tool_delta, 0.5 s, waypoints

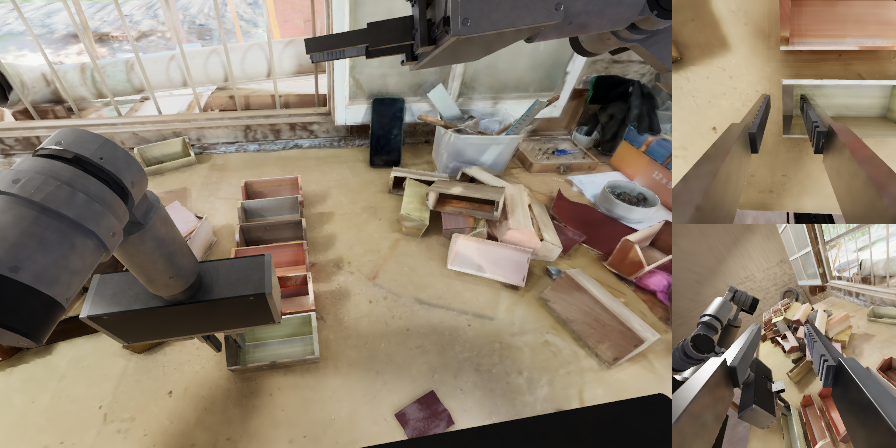R -14 85 335, -99 13 -3, 3 42 91, 36. L -145 404 204, -2 99 17, 99 0 15, 25. Base. Head -9 43. Camera 446, 0 68 73, 100 1 0

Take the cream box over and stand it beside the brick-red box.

R500500500500500500498 L500494446500500500509 B500500500 E500500
